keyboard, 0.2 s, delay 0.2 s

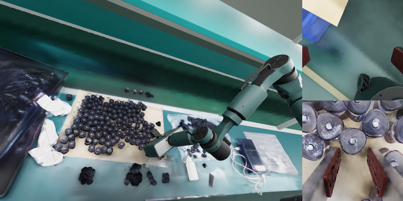R 225 555 248, -18 95 24, 78 -1 62, 26. L -350 680 -296, -23 88 41, 72 -13 68, 86. Base. Head -34 56. Camera 577, 29 71 64, 92 -38 0

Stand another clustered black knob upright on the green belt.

R> a1 w2 x20
